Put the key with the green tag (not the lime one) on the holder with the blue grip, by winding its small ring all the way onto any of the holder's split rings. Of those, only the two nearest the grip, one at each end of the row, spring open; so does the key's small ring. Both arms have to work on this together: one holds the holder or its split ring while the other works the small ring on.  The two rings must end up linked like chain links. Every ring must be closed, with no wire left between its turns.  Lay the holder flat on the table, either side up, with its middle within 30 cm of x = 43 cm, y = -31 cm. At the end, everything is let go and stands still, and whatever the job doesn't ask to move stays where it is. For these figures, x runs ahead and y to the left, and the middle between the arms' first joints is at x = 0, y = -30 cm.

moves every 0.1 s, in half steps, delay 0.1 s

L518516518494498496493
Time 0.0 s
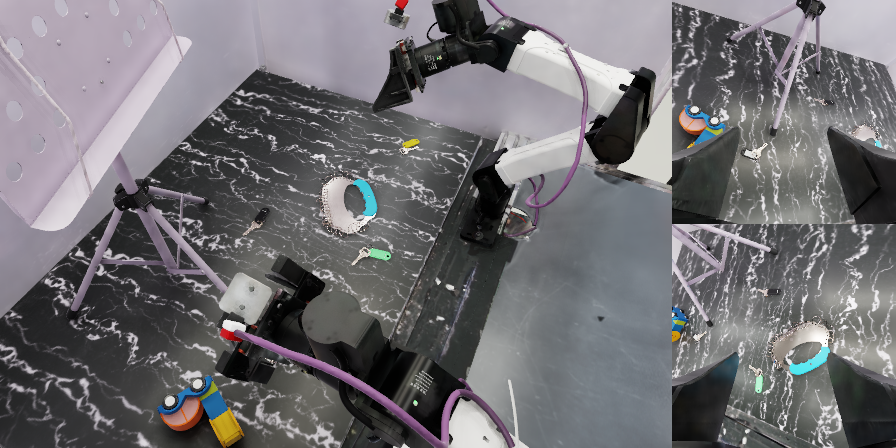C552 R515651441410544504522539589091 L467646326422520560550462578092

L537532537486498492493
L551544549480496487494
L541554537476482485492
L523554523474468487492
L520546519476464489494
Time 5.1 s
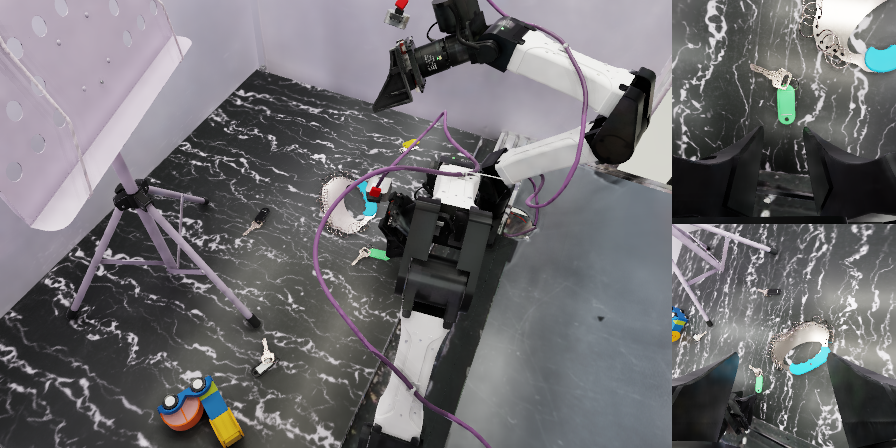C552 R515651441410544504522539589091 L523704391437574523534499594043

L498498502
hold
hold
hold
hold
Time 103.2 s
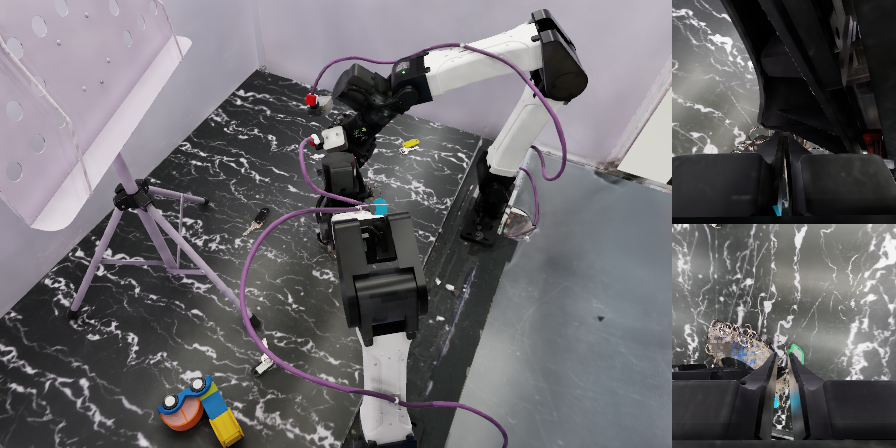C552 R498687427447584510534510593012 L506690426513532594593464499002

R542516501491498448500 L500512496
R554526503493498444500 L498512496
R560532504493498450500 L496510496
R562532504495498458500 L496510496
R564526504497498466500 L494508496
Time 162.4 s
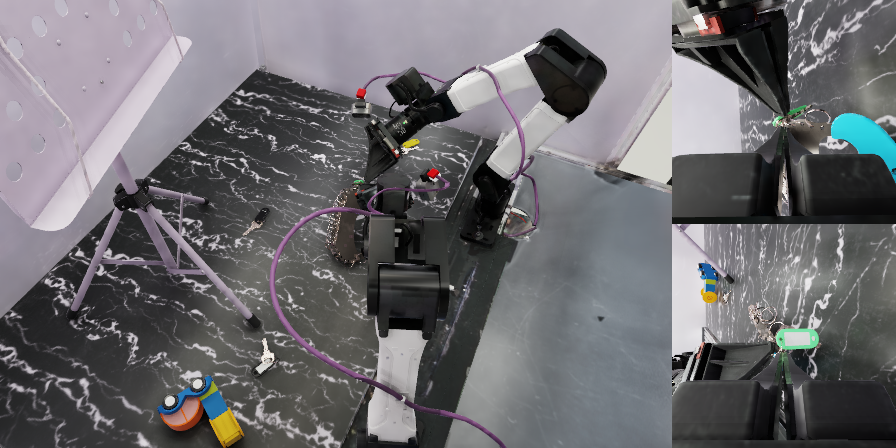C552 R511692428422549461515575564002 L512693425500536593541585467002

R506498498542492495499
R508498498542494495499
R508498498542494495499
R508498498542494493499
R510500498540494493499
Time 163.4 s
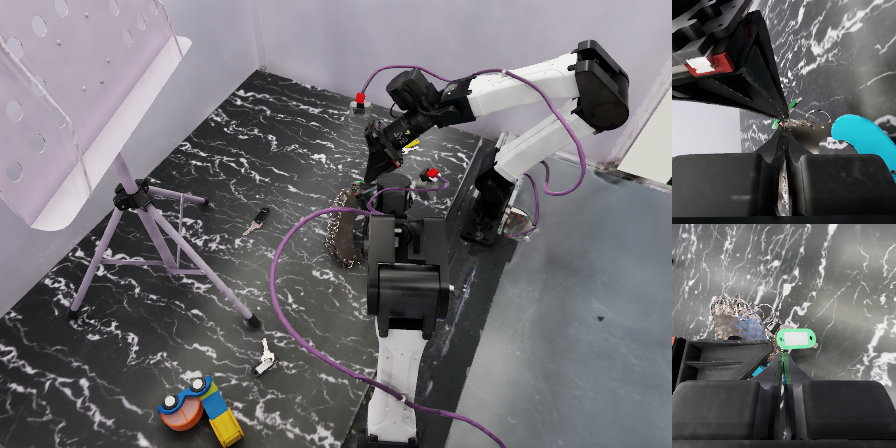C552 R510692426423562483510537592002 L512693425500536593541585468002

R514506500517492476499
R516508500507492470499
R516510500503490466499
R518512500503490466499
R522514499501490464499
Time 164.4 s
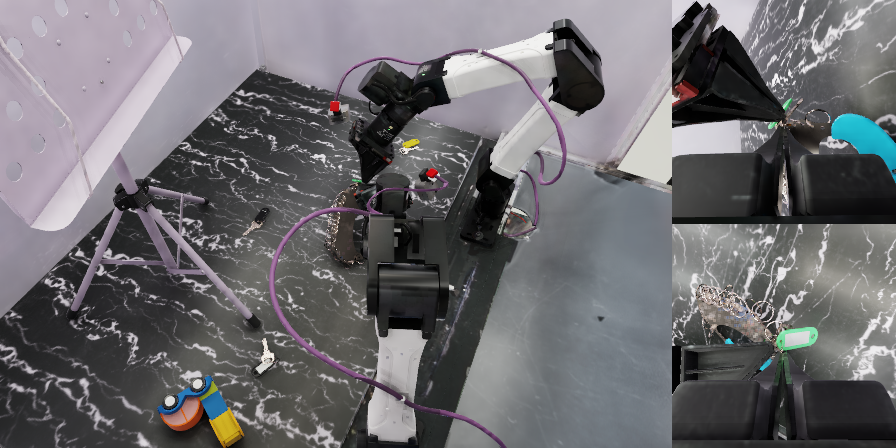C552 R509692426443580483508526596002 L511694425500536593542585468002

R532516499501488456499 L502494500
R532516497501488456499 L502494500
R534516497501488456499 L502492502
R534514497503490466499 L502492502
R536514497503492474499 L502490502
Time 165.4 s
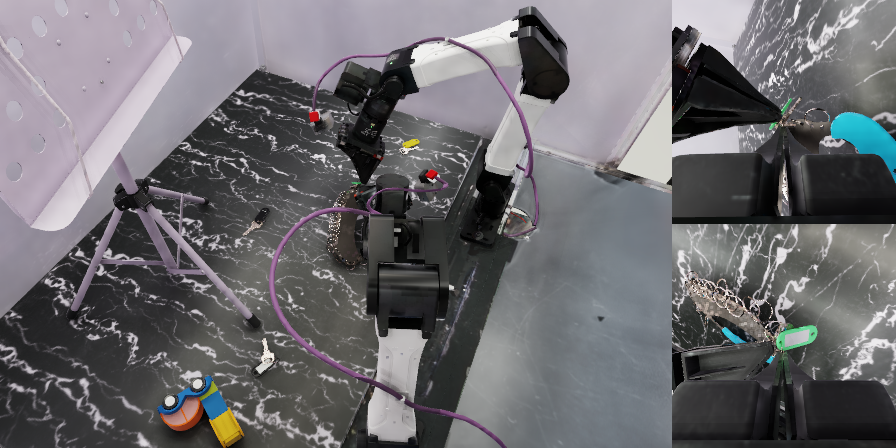C552 R509694426462590478507526596002 L511695425500537593541584466002

R528508499502498486499 L500490502
R524508499500498488499 L496488502
R520508499500500490499 L494488504
R516506500500500492499 L490488504506496500500
R512506500500502494499 L490488504506496500500
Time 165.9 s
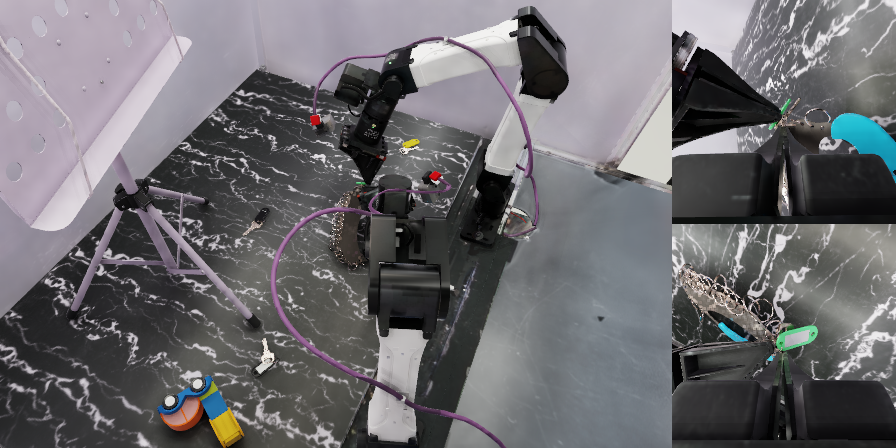C552 R511694425466592479506525597002 L514695425503537593541584465002

R508504500 L488488504506496500500
R508504500 L488488504504496502500
R506504500 L488488504504496502500
R506504500 L488488504504496502500
R506504500 L488488504504496502500
R506504500 L490488504504496502500
R506504500 L490488504504496502500
R504504500 L490488504504496502500
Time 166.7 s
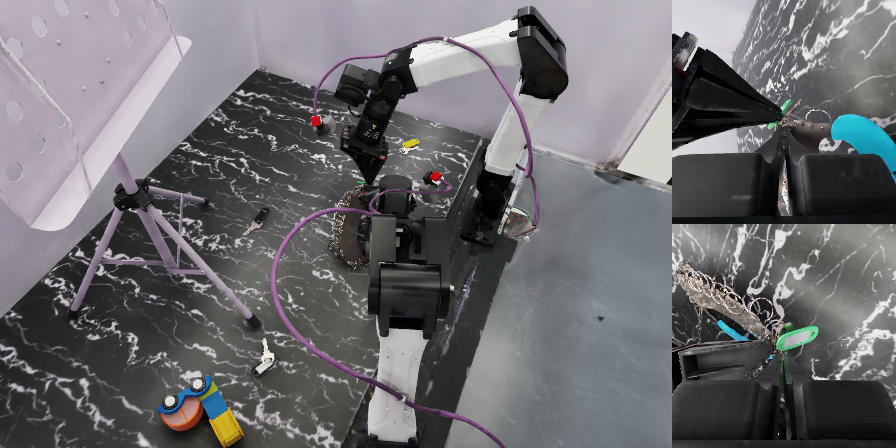C552 R512694425467592479506524597002 L514695425503537593541584465002

R504504500 L490490504
L490490504
L490490504
L492490504
L492490504
L492490504
L492490504
L492490504
L492490504
L492490504
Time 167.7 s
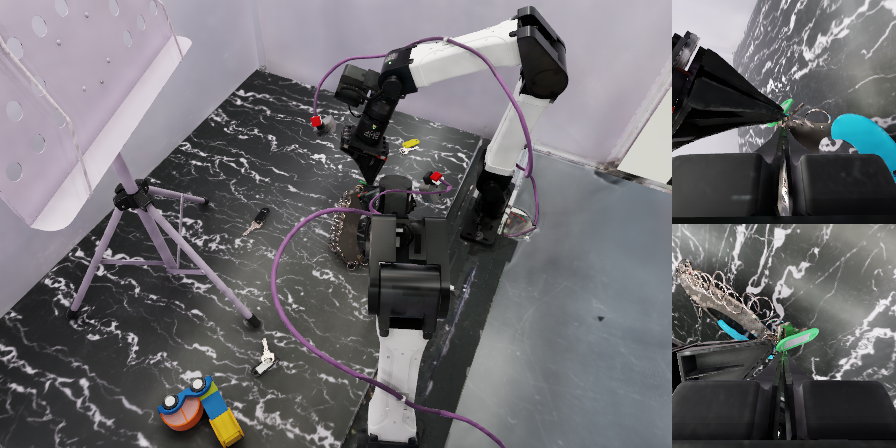C552 R512694425468592479507524597002 L514695425503537593540585465002

L492490504
L494492504
L494492502
R504502500 L496492502
R504502500 L496492502
R504502500 L496492502
R504504500 L498492502
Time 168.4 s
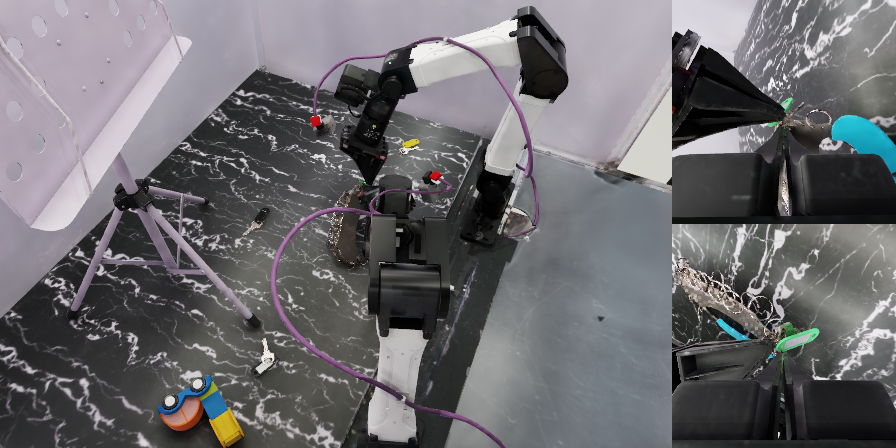C552 R512694425467592479507524597002 L513694425502537593540585466002

R506504500 L498494502
R506504500 L498494502
R506504500 L500494502
R506504500 L500494502
R506504500 L500494502
R508504500 L500494502
R508504498498496488499 L500494502
R508506498499494478499 L500494502
R508506498497492468499 L500494502
R514508498497490462499 L506494502
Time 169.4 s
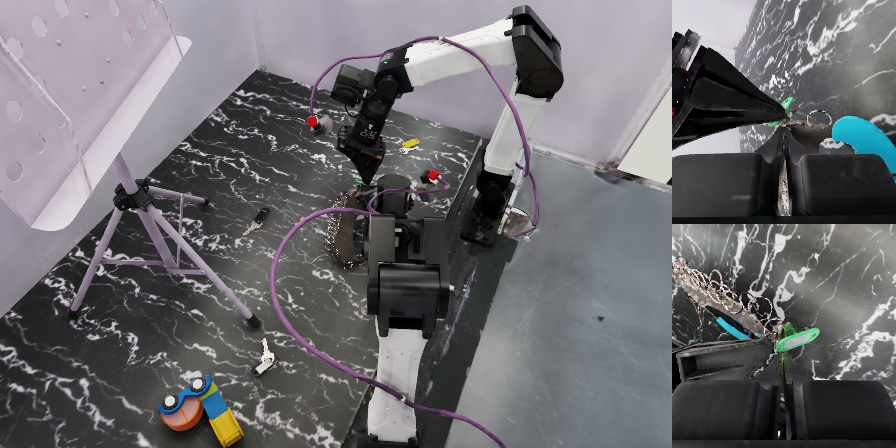C552 R510694425470593478507525597002 L512694425500536593541585467002

R524510497497488460499 L514494502
R528510497499486460499 L518494504504506498500
R528508497499486462499 L518492504504506498500
R528508497501486464499 L518490504504506498500
R528506495499486466499 L516490506504506498500
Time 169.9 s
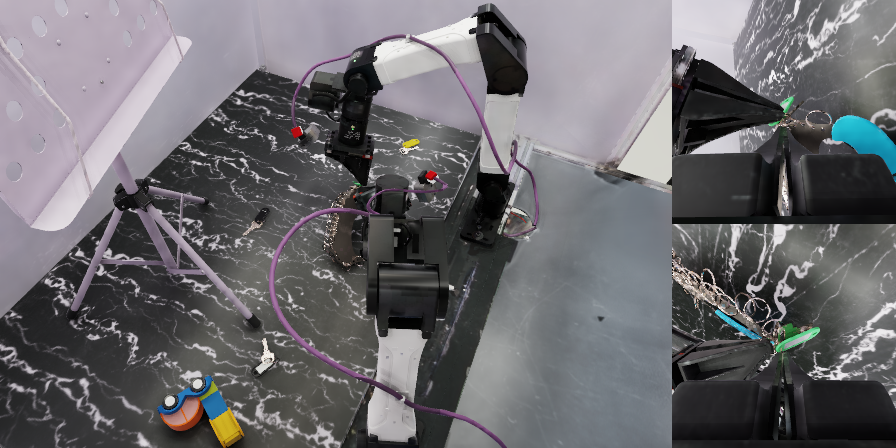C552 R509695425489596475509526596002 L511695424499538593541585466002

R524506495499486466499 L514488506506504498500
R520504495499486468499 L510486506506504498500
R516504492497486470499 L506486506506504498500
R514504494499488478499 L504486506506502498500
R512502494498490486499 L502484508508502498500
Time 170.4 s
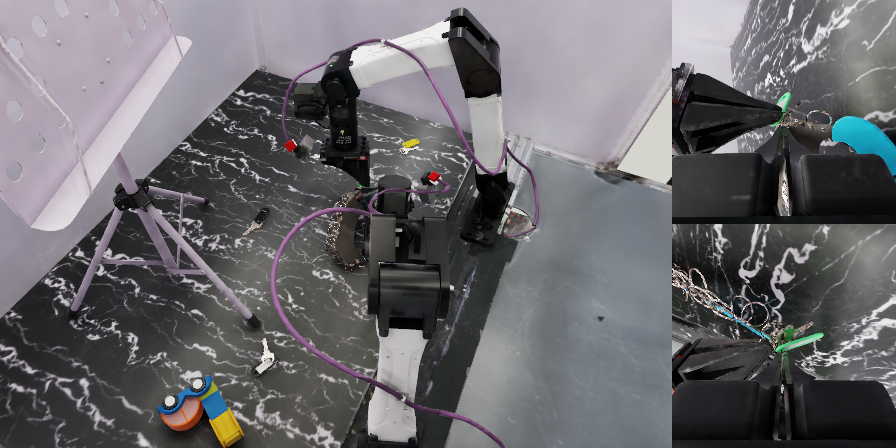C552 R511696425506597475509524597002 L512696424500539592541584465002

R510500494498492494499 L500482508508500498500
R506500494496492498499 L496482508508498500500
R502500494496494500499 L494482506508498500500
R502500494496494500499 L494482506508496500500
R502500494496494500499 L494482506508498500500
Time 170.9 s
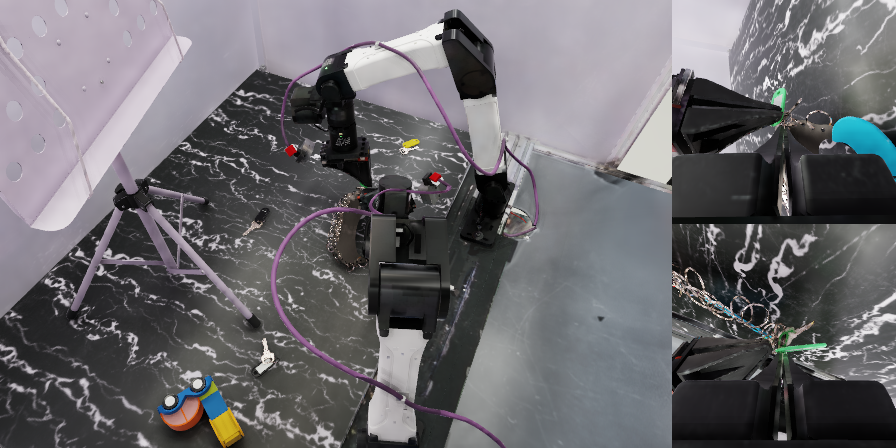C552 R512697425512596476509523597002 L514696424503539592541584463002

R502500492496494500499 L494482506508498500500
R502500492496494500499 L494482506508498500500
R502500492496494500499 L494482506508498500500
R502500494496494500499 L494482506508498500500
R502500494496494500499 L494482506508498500500
R502500492496494500499 L494482506508498500500
R502500490496494500499 L494482506508498500500
R502500488496494500499 L494482506508498500500
R502500486496494500499 L494482506508498500500
R502500482494494500499 L494482506508498500500
R502500486494496500499 L496482506508498500500
R502502492494496500499 L496482506508498500500
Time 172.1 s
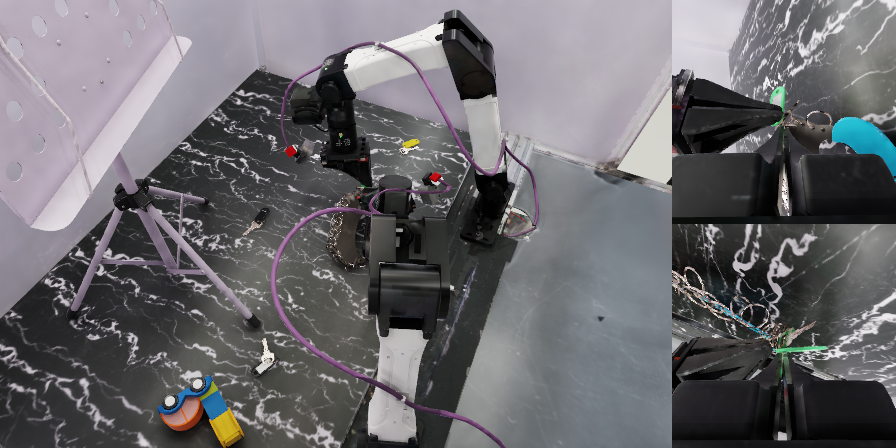C552 R512697425512597477508522597002 L514696424503539592541584463002

R502502496494496500499 L496482506508498500500
R502502498494496500499 L496482506508498500500
R502504502494496500499 L496482506508498500500
R502504506494496500499 L496482506508498500500
R502504506494496500499 L496482506508498500500
R502504504494496500499 L496482506508498500500
R502504502494496500499 L496482506508498500500
R502504502494496500499 L496482506508498500500
R502504502494496500499 L496482506508498500500
R502504502494496500499 L496482506508498500500
R502504502494496500499 L496484506508498500500
R502504502494496500499 L496482506508498500500
R502504502494498500499 L496484506508498500500
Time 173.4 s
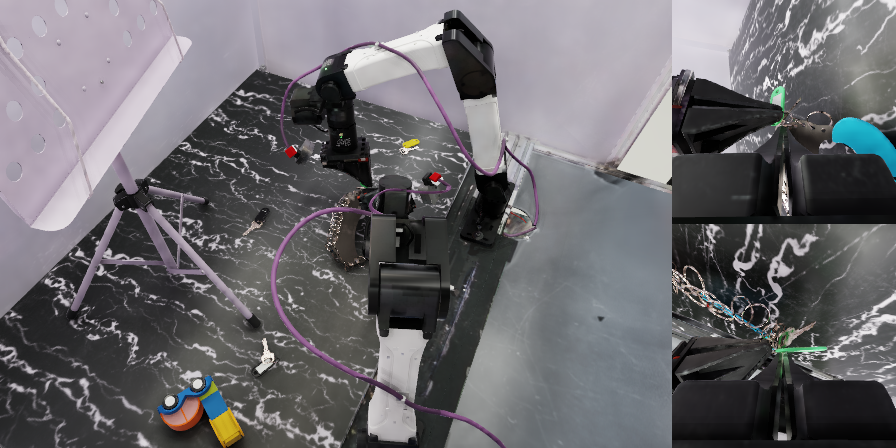C552 R512697425512597477507522597002 L514696424503539592541584463002

R502504502494498500499 L498484506508498500500
R502504502494498500499 L496484506508498500500
R502504502494498500499 L496484506508498500500
R502504502494498500499 L498484506508498500500
R500504500494496492499 L498484506510500508500
R500504496492494484499 L498486506510504518500
R498506496493492476499 L500488504509506526500
R500506496493490474499 L504490504511510532500
R500508496495488472499 L506492504511512534500
R500510494495488474499 L510494504513514538500
R500510494496488482499 L510492504513512528500
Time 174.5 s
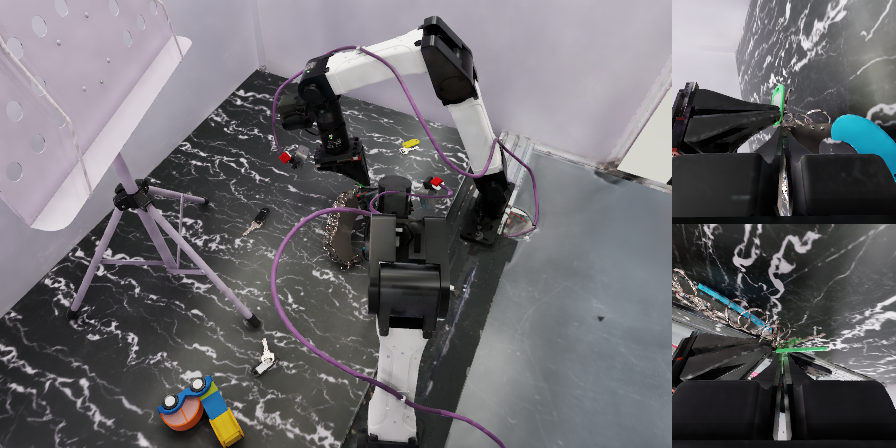C552 R512696425524594475510524597002 L512696424500540592531587462002

R500508494496490490499 L512492502513508520500
R500506494496492498499 L514488502516506510499
R500506496496492500499 L512488502516504506499
R496508494496494500499 L510490502516504504499
R496508494496494500499 L510490502514504504500
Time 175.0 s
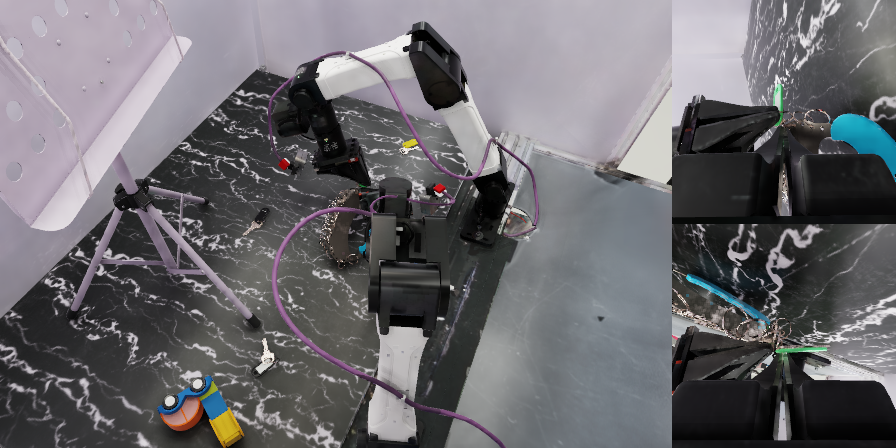C552 R512697425532591475509523597002 L512696424500540592520590461002

R496508494496494502499 L510490502514502504500
R496508494496494502499 L510492502514502502500
R496508494496494502499 L510492502514502502499
R496508494496494502499 L510492502514502502499
R496508494496494502499 L510492502514502502500
R496508494496494502499 L510492502514502502499
R496510494496494502499 L510492502514502502500
R496510494496494502499 L510492502514502502500
R496508494496494502499 L510492502514502502500
R496508494496494502499 L510492502514502502500
R494508494496494502499 L510492502514502502500
R494502496496494502499 L510492502514502502499
R492496498496494502499 L510492502514502502500
R492492502496494502499 L508492502514502500500
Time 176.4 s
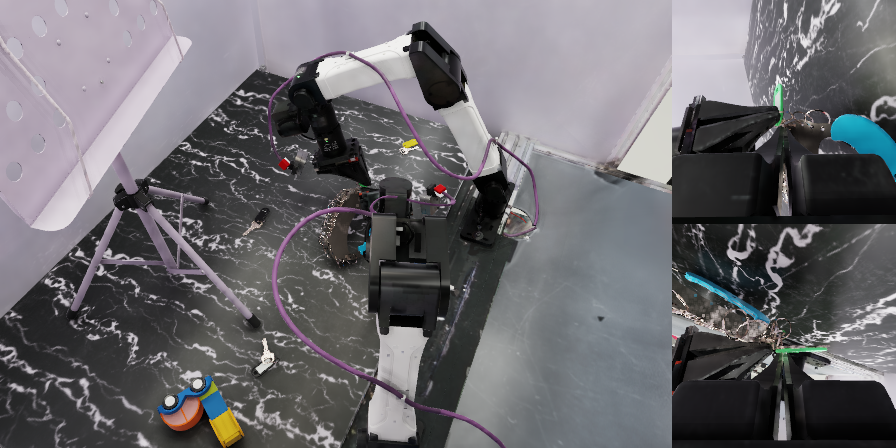C552 R512696425533591476509523597002 L512696425500540592519590461002

R490488504494494502499 L510494500514502500500
R492492502494494502514 L510500498512502500499
R492498500494494502511 L510502498510502500500
R494500498494496502509 L510506498506504500499
R478504495492498512500 L540532497494516494499
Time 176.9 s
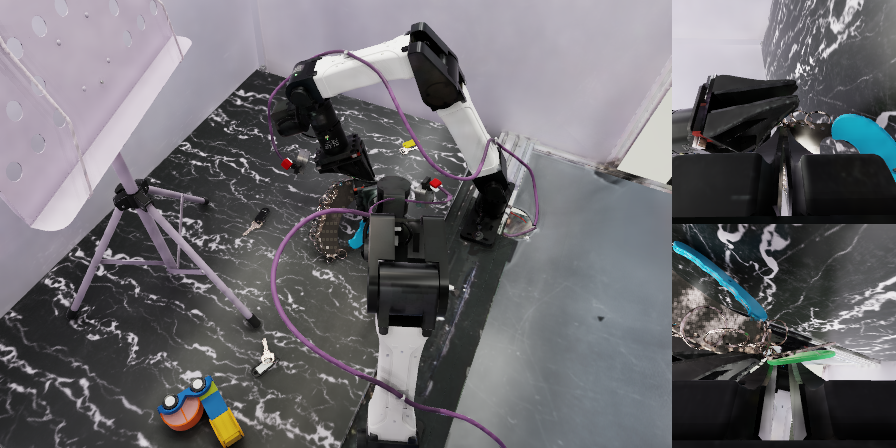C552 R515694426540589478508520598013 L506689425489529595518595473002

R464506493491500520500 L568550498486528492499
R462506493491500522500 L576554498484532490500
R460508493491502522500 L570554498484530492500
R460508493493502522500 L560552500484528492500
R458502499495506534500 L548548501484526492500
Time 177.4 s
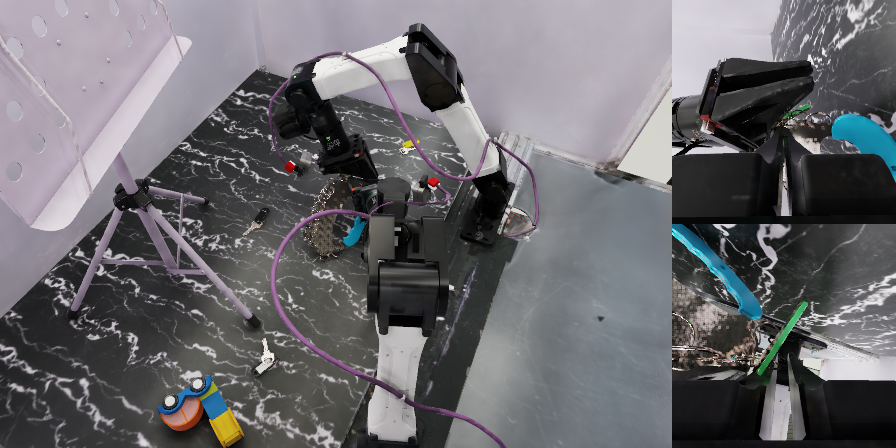C552 R516694426542588477507522597012 L506688425487527596517596476002

R456494505499508544500 L540542501486522492500
R460484507501512552500 L534534501488520492500
R464472507503512556500 L528522501492516494500
R466464509505514558500 L518518500492512496500
R468466511505514556500 L506516498494504498500
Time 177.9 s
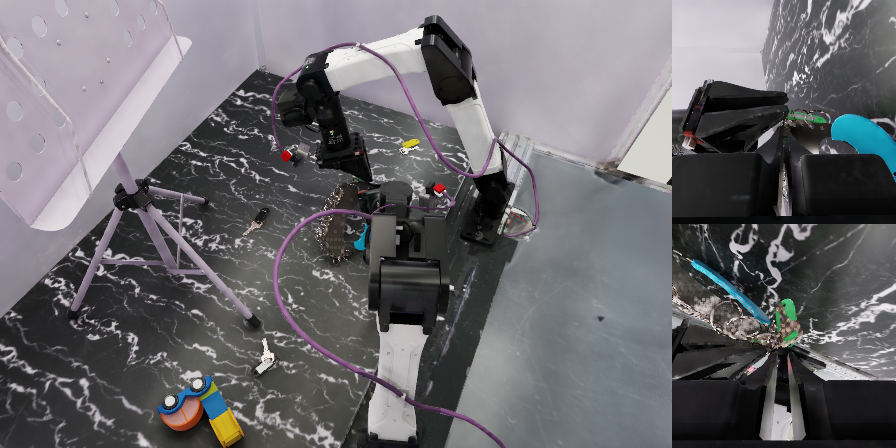C552 R512693426523594475506524597012 L511692425497530595517594471002

R472468513505514552500 L494514496494498500499
R478468515505516548500 L484512496494494500499
R482472512503514536500 L482512496494492502500
R486478508503512524500 L482510496496492502499
R488484504502508514500 L482504498498492502500
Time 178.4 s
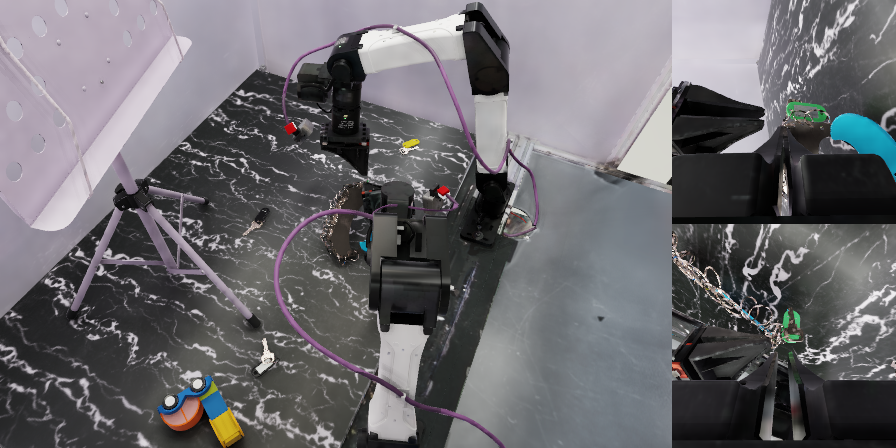C552 R509689428496597476504525597012 L514693425502532595517593468002

R494490502502508508500 L486502498
R498490502502508504500 L488500498
R502490502502508504500 L492500500
R502490502502506504500 L494500500
R502490502
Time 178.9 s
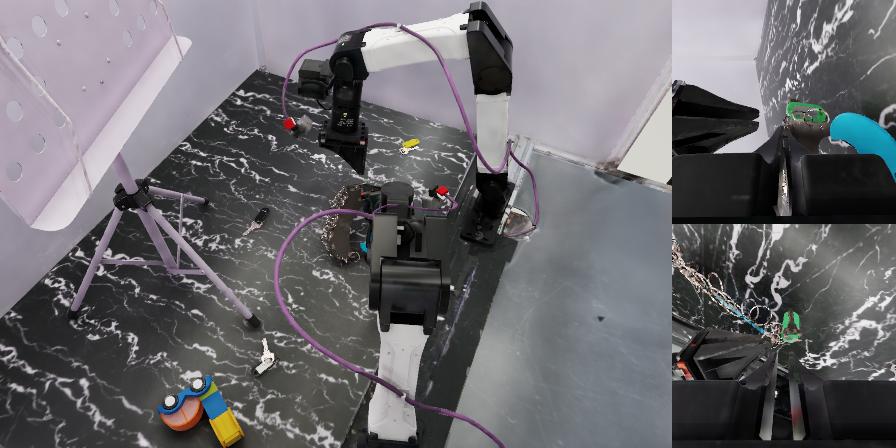C552 R508689428493597476505525597012 L513693425500533594518593468002

R500492504
R500498504
hold
hold
hold
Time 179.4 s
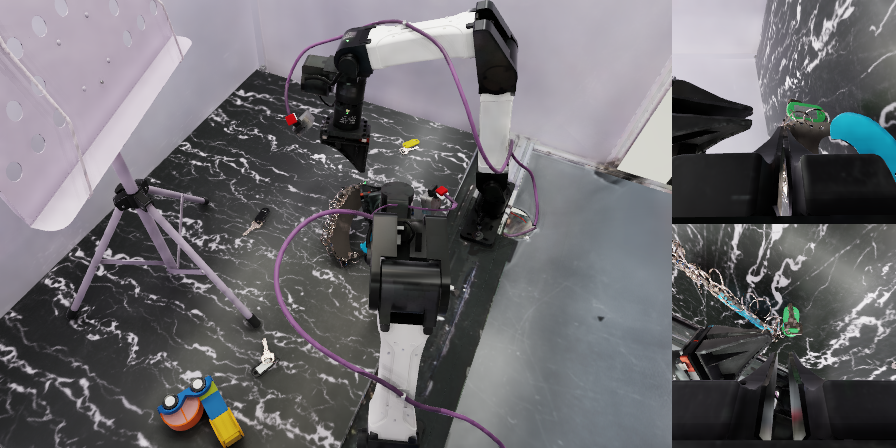C552 R508688428491597476507524597012 L513694425499533594518593468002

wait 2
R501488524
R505476548
R502464560504500506500 L500496502500498488500
R503456558508498514500 L500496502499494474500
R505458544510496518506 L498494502497490464500
R507454540513496522506 L500492502497490456500
R505448536517496528510 L502484506497488454500
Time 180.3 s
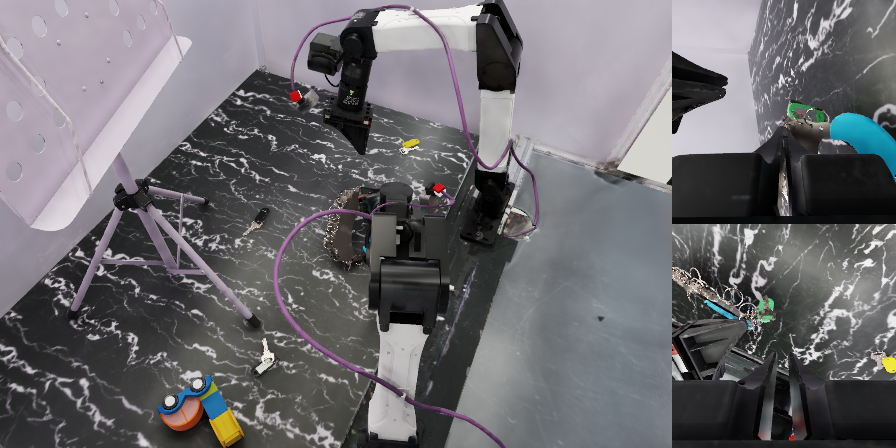C552 R508684438485597479511523597013 L512695424498534594525591467002

R503452534519498533506 L502474508499488450500
R503460532521500537510 L504468508501488450500
R497466530523500541507 L504462508503490450500
R491466530525502545510 L506458506503490450500
R485462532527502547506 L508452508503490448500
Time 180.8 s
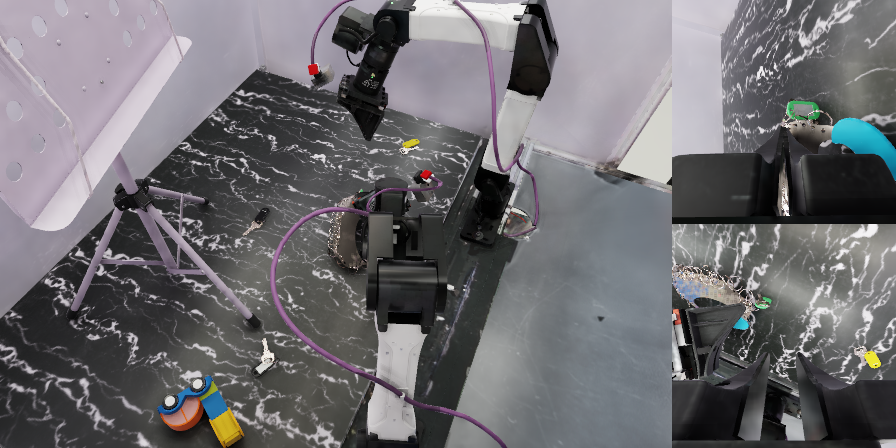C552 R511675442467594487509517598029 L510699424498539592549580467002

R481460534529504549510 L508448508505490448500
R479460533527504547507 L508446508505490450500
R477470529523502537505 L508448508507494462500
R475470529521502533506 L510450508507494466500
R475476527519502529506 L510450508507496470500
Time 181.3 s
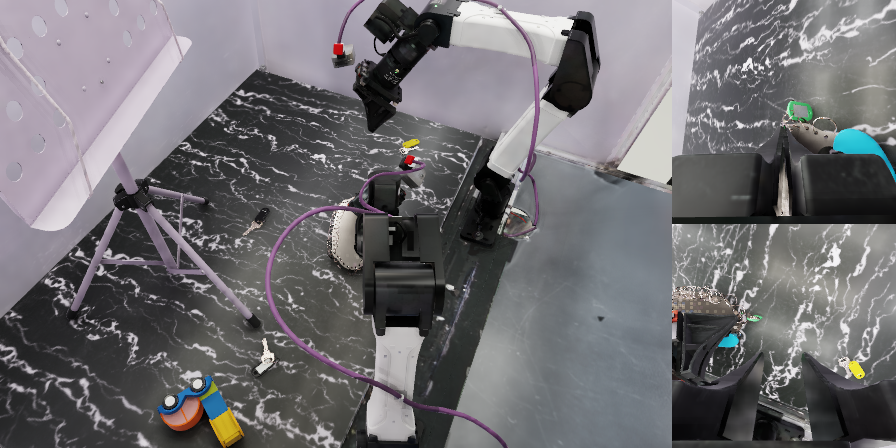C552 R512669445443582500510507599041 L510700424500542591572563471002

R479478525517502526505 L510448508507496470500
R483474526517502526500 L508446508509498472500
R481476522515502520500 L506444508509496468500
R480482517512500514500 L506444508507494462500
R480488513510500510500 L506442510507492456500
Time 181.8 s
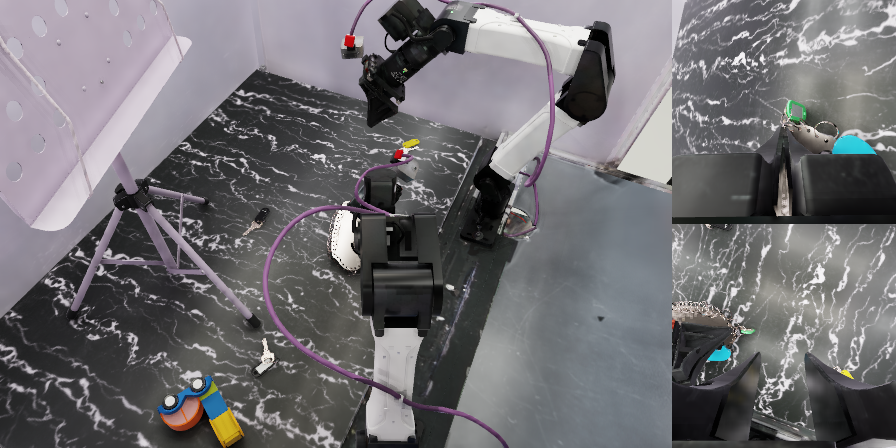C552 R512666447434575506512502599046 L510700424502543590582551474002

R482492514508500506500 L508442510507490452500
R484494514506500506500 L508442510507490450500
R486494514506500504500 L510442508507490450500
R488494512506500504500 L510442508505490450500
R490498508 L510442508507490450500
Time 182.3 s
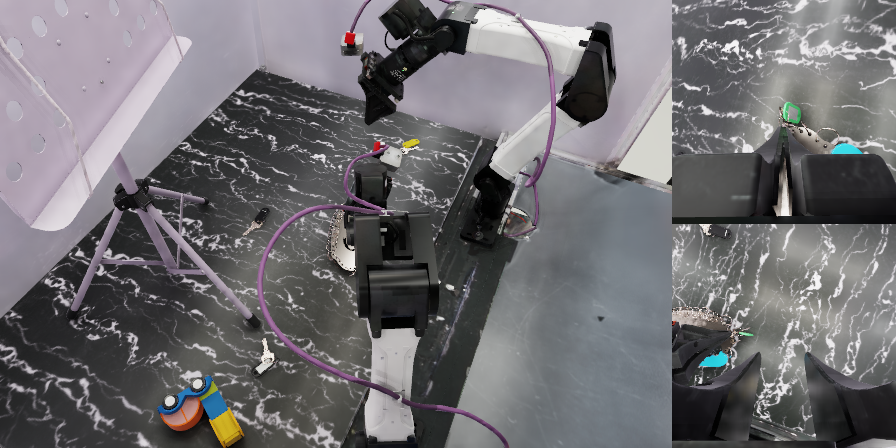C552 R510665448432573507512501599046 L509700424504544590594528482002

R494500506 L510440510507490450500
R496502504 L510440510507490450500
L512440510507494462499
L512442508509500474500
L514444506510502484500
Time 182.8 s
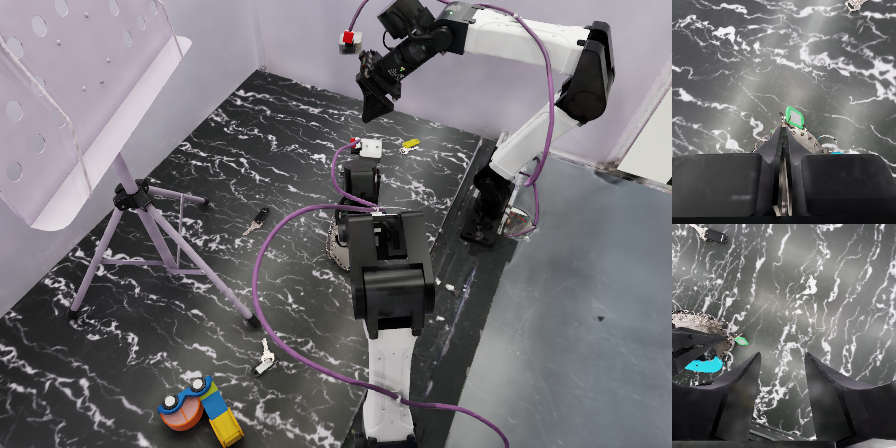C552 R509665449431572509512499599046 L508700424507544590599504490002

L514446506510504490500
L512446506510504494500
L510446506510504496500
L508448508510504496500
L506458508508504498500
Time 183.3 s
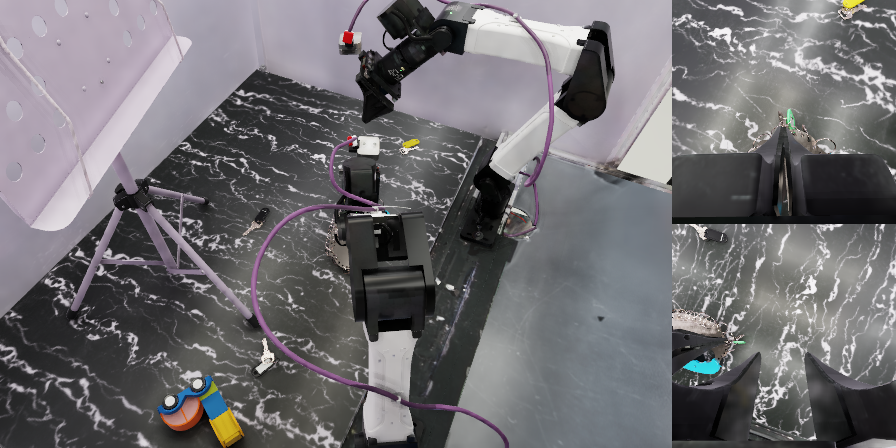C552 R509665449431572509512499599046 L509697424509542590600500490002

L502478506
hold
L498514496
L498514496
L498512498
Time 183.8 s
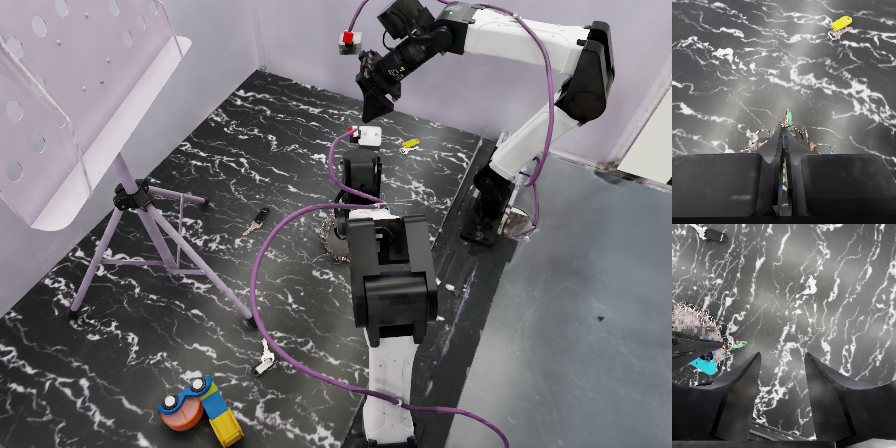C552 R509665449431572509512499599046 L510691426511538592599499488002

L498512498
L498512498
L498510498
L498510498
L498510498
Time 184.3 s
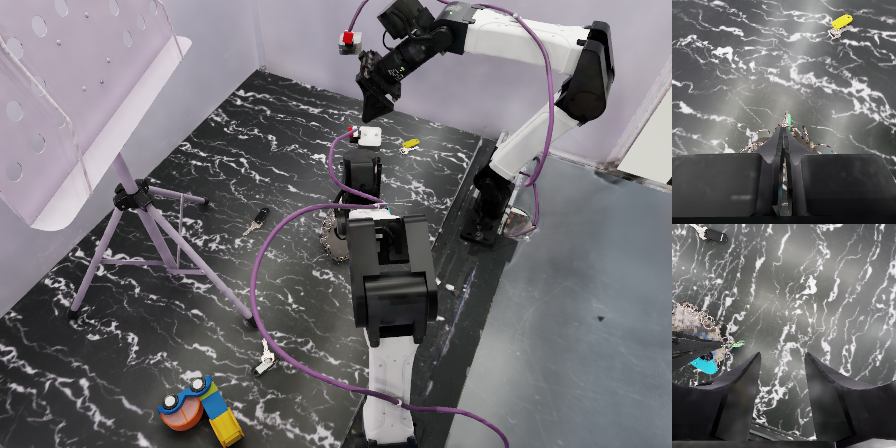C552 R509665449431572509512499599046 L510692426511539591599499488002

L498510498
L498510498
L498520492
L496530486
L497542480
L497544478
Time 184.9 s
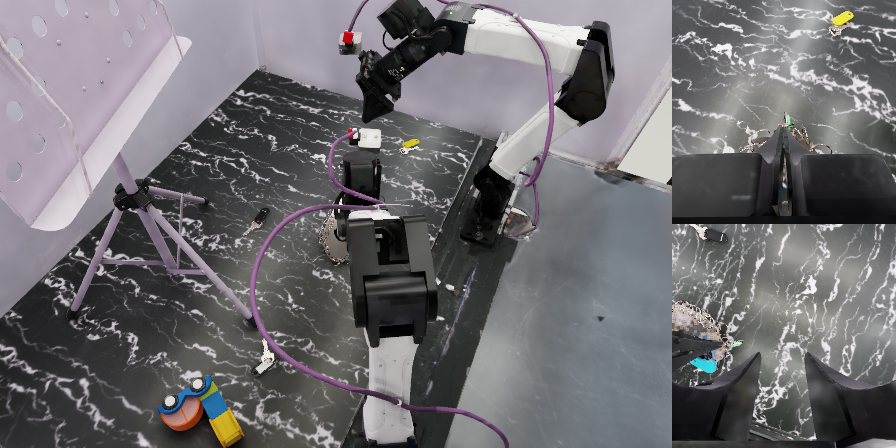C552 R509665449431572509512499599046 L510694424511540591599499489002

L498540482
L498536484
L500540484
L500544482
L500544482
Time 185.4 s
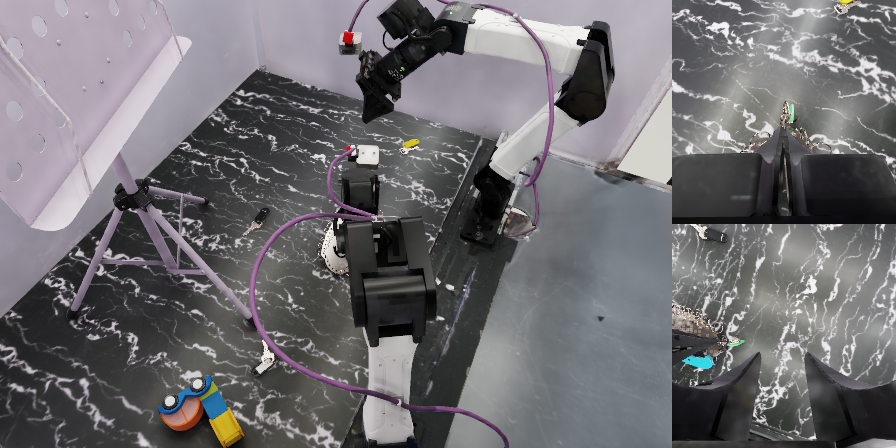C552 R509665449431572509512499599046 L509700420510541591599498489002

L500542482
L500538484
L500536486
L502528490
L504524496
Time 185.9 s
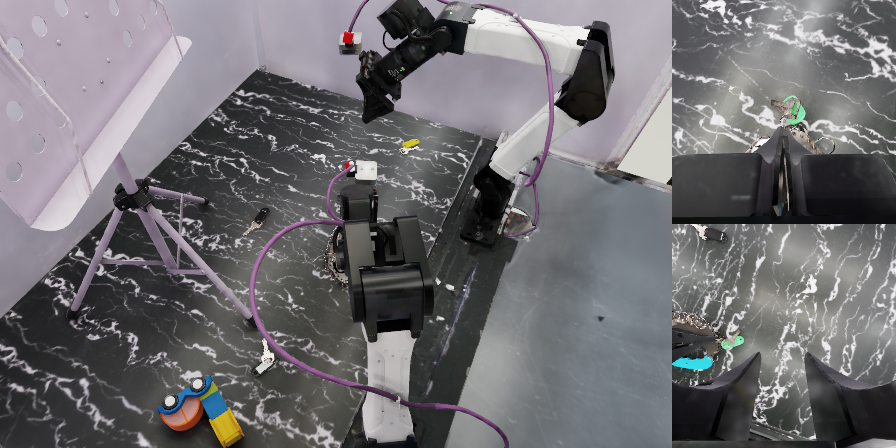C552 R509665449431572509512499599046 L509707417510540591599498490002

L504522502
L506522506
L506522510
L506522510
L508524514
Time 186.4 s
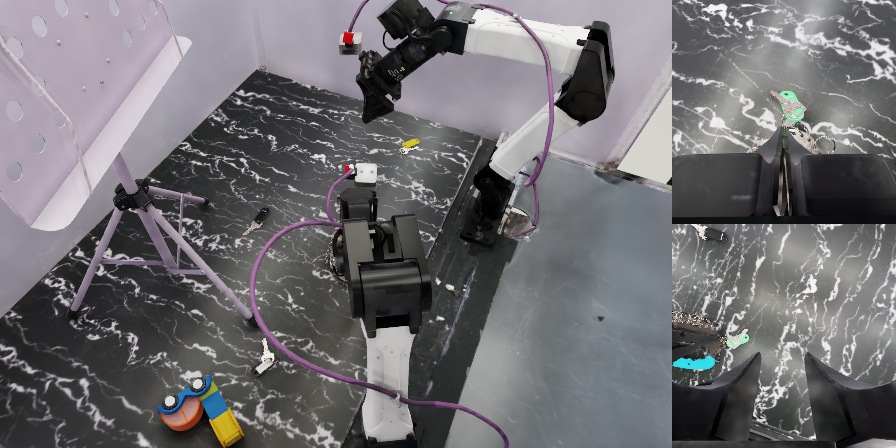C552 R509665449431572509512499599046 L509707418510538592600499490002

L508524516
L508524512
L508524506494502500500
L508524500494502500500
L508524498494502500500
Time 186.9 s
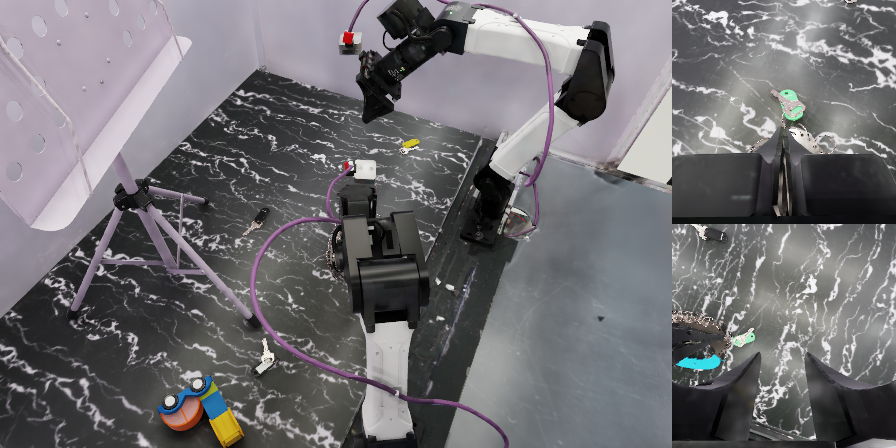C552 R509665449431572509512499599046 L508707421510536593599499490002

L508524498494502500500
L508524498494502500500
L506524498494502500500
L504522496492502500500
L504522492492502500500
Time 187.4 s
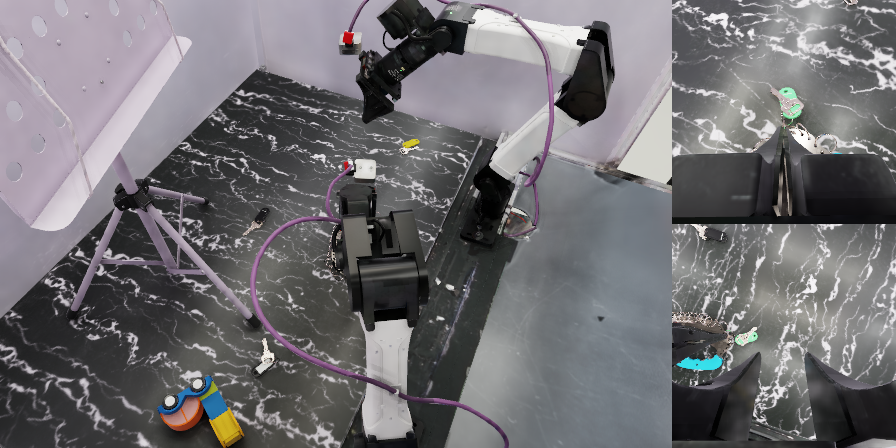C552 R509665449431572509512499599046 L508707422510536593599499490002

L506522490492502500500
L504522488492502500500
L504520488492502500500
L504520490492500500500
L504520490492500500500
L504520490492500500500
L504520490492500500500
L504520490492500500514
L504518490494500500514
L504516492494500500512
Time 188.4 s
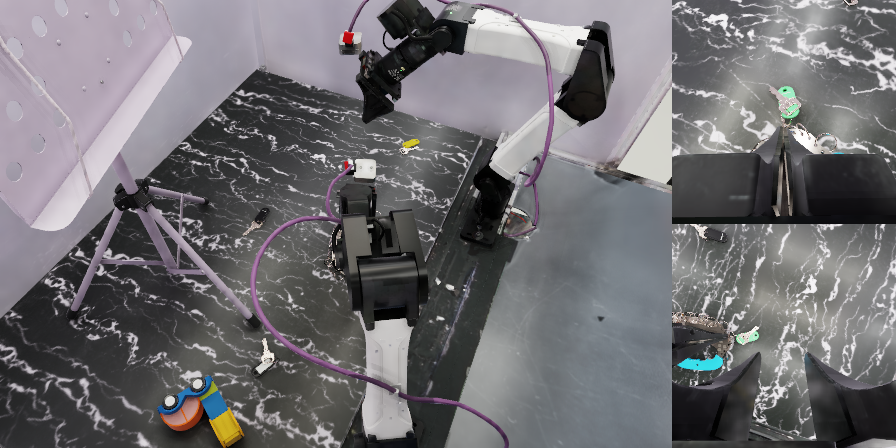C552 R509665449431572509512499599046 L509708422510537593599499490008

L500508494
L500508494
L500506494
L500508494
L500508494
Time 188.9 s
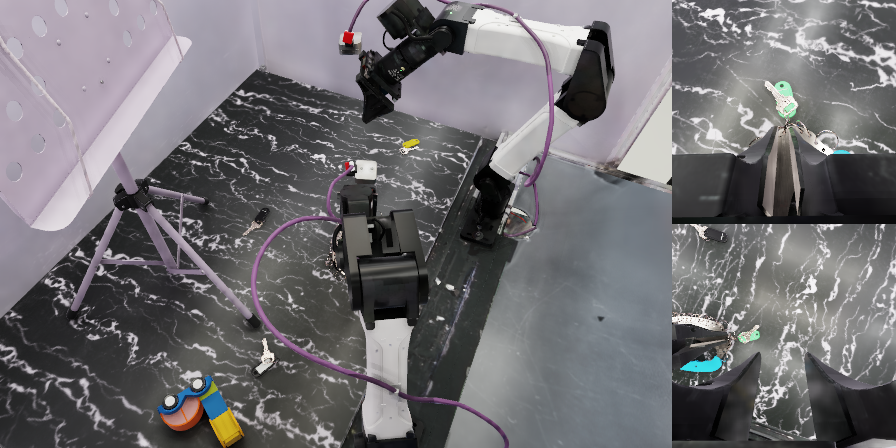C552 R509665449431572509512499599046 L509708421510537592599499490014

L500506496
L500506496
L500506496
L502506496
L502508496
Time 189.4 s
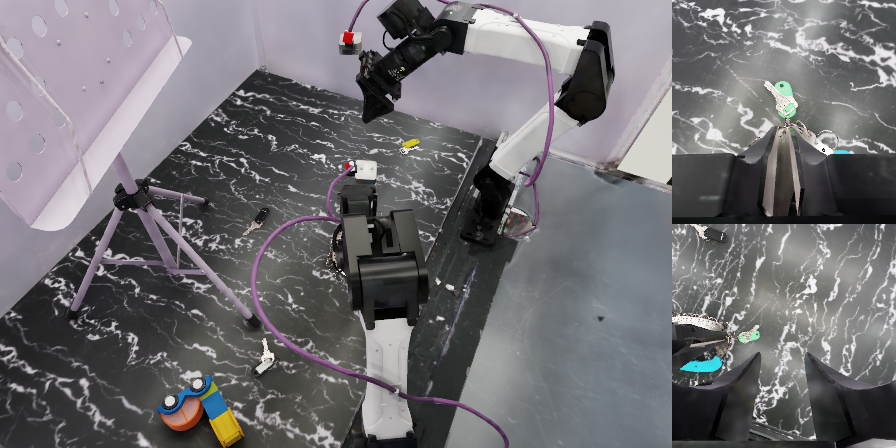C552 R509665449431572509512499599046 L509708421510537592599499490014

L500506496
L502506496
L502506496
L502506496
L502506496
L502506496
L502506496
L502492492
L500476488
L501456480492500500500
L499434474486500502500
L495400478482500502522
L488358490486500504522
L488358510500498504535
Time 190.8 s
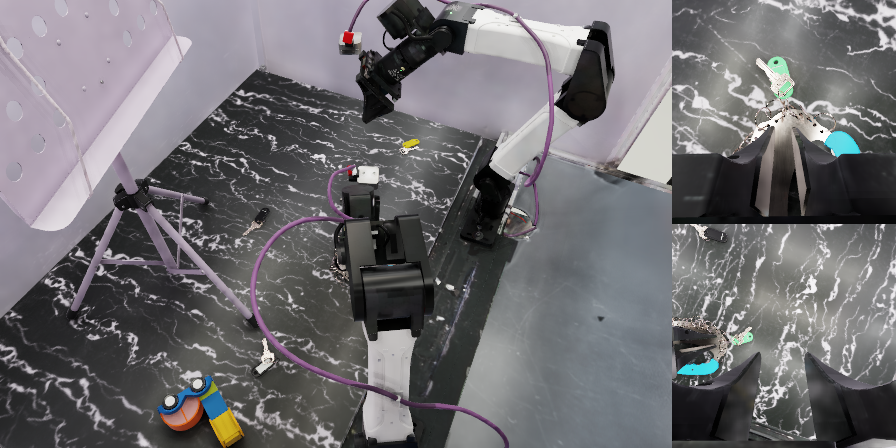C552 R509665449431572509512499599046 L510712414512552584599496489020

L486334516502498506520
L485356522510498506514
L483338520502498508500
L483348528514498506500
L485360532522498507500
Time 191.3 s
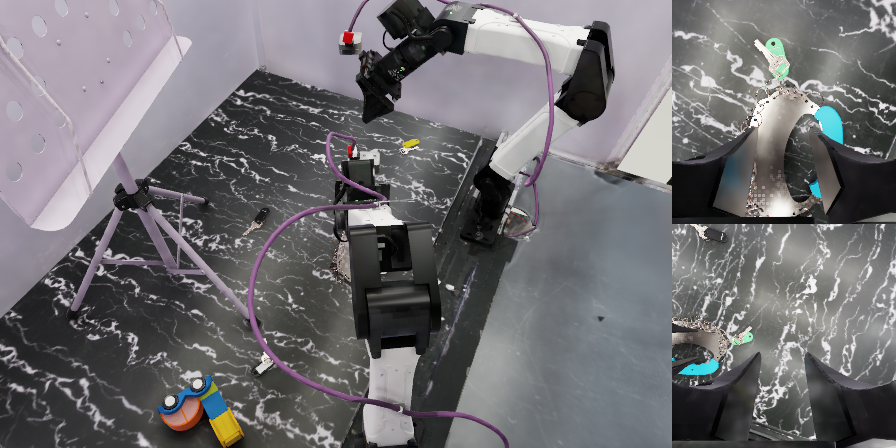C552 R509665449431572509512499599046 L510703408512571569599494489055

L485380534530498507500
L485392540532498505500
L485388550538498505500
L487384556542498505500
L487386558542498505500
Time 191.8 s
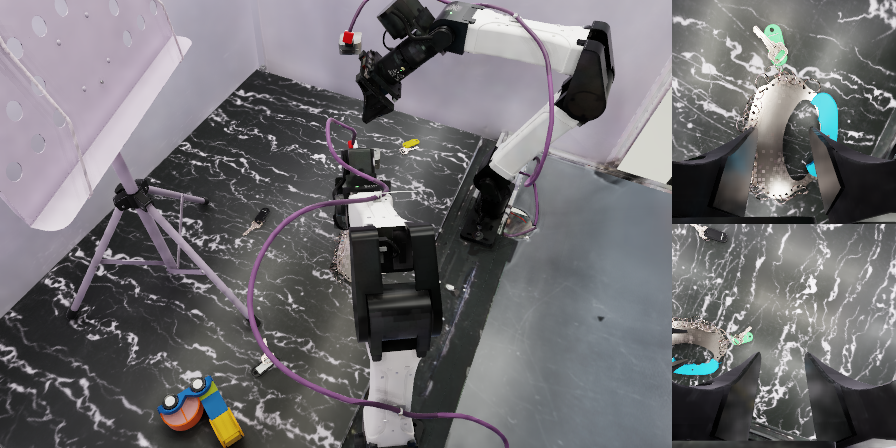C552 R509665449431572509512499599046 L510700405512575565599494489055

L487398552538498505500
L489428542530498505500
L491468528518498502500
L496500514506498500500
L498510506
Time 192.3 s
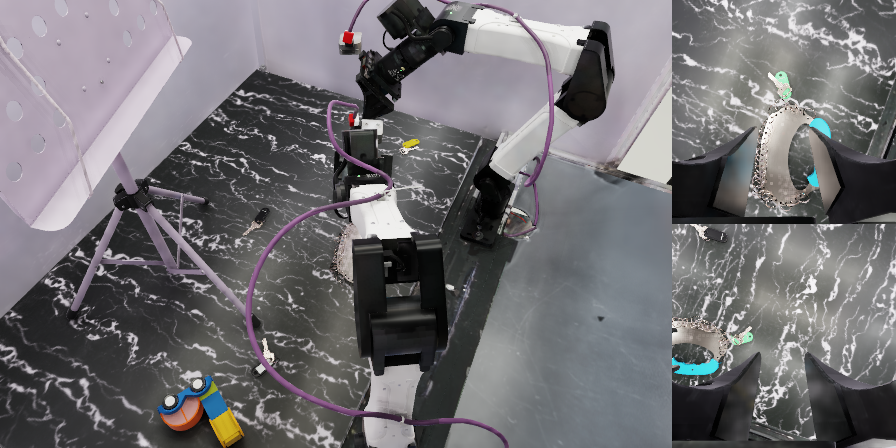C552 R509665449431572509512499599046 L509685412510563577599498489055

L500516502
L500518500
L500518498
L500518498
L500518496
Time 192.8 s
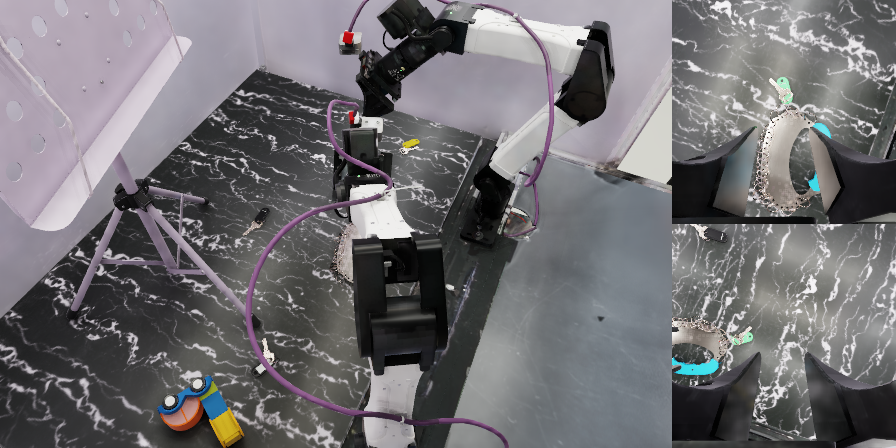C552 R509665449431572509512499599046 L509684413510562578599498489055

L500514496
L500508496
L500504496
L500504496
L500504496
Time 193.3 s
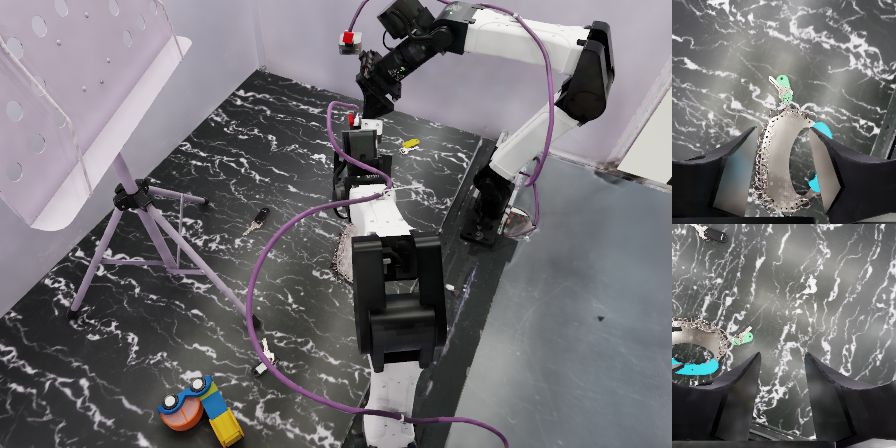C552 R509665449431572509512499599046 L509686413510563577599498489055

L500504496
L500504496
L500504496
L500504496
L500504496
